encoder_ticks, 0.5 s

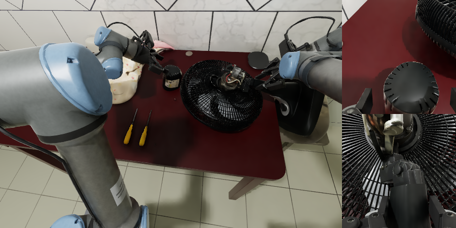R joints -87 -114 -97 -56 130 -84, 621 -230 154, 2 64 -76, 100 -3 0, 49. L joints -74 -119 -97 -46 44 77, 712 177 139, 30 -66 -69, -91 -41 0, 88. Camera 66 3 742, 52 15 -84, 15 -99 -8
1062,751,948,1416,3530,1088,49,1211,699,941,1530,2549,2929,88

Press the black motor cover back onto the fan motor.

1062,751,948,1416,3530,1088,9,1201,674,933,1572,2551,2914,88
